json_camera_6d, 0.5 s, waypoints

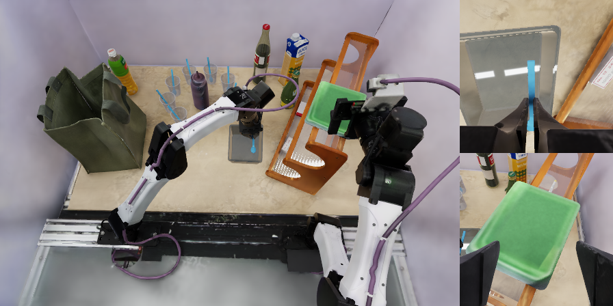R 311 -105 643, 5 -75 66, 100 -2 -9, 90. L 85 -67 937, 20 14 97, 98 -4 -19, 5. Camera 890, 0 -46 -89
{"right": {"position": [0.311, -0.105, 0.643], "rotation": [-0.084, -0.662, -0.745, 0.995, -0.020, -0.095], "gripper": 0.090}, "left": {"position": [0.085, -0.067, 0.937], "rotation": [-0.016, -0.989, 0.149, 0.980, -0.045, -0.194], "gripper": 0.005}}

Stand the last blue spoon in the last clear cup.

{"right": {"position": [0.311, -0.105, 0.643], "rotation": [-0.084, -0.661, -0.746, 0.995, -0.020, -0.095], "gripper": 0.090}, "left": {"position": [0.021, -0.170, 0.910], "rotation": [-0.097, -0.880, -0.466, 0.993, -0.115, 0.009], "gripper": 0.000}}
